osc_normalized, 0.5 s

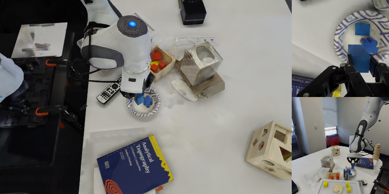R 484 -56 131, -1 -1 -100, 86 52 -1, 30. Camera 493 -391 783, 3 44 -90, 100 -8 -1

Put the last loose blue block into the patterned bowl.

[-0.016, -0.006, -0.027, 0.000, 0.000, 0.000, 1.00]
